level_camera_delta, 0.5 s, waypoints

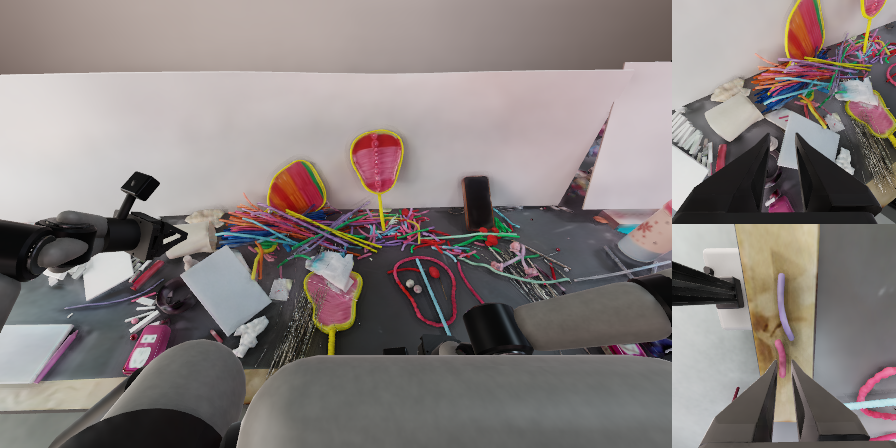R 179 574 134, -11 99 1, 2 -1 100, 16. L -333 388 354, 31 69 65, 91 -1 -42, 30. Base. Camera 592, 0 71 70, 100 0 0

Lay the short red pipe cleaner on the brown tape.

R532431520501527502501 L500500500500500500501 B500500500
